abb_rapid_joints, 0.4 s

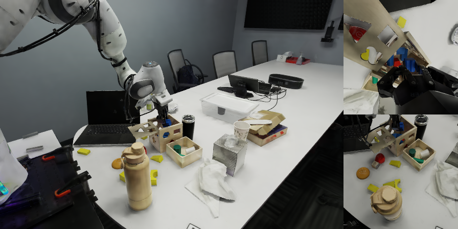R joints 6 48 0 -106 15 171 46, 686 76 131, 28 9 -95, 77 57 28, 36. Camera 124 -655 630, 57 69 -44, 76 -64 -1
MoveAbsJ [6.4,48.2,0.1,-105.9,14.5,170.8,45.6], vmax, fine, tool0;
g_MoveTo 35.9;

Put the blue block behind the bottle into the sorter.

MoveAbsJ [7.7,55.8,-1.2,-99.6,13.9,173.2,46.0], vmax, fine, tool0;
g_MoveTo 0.0;
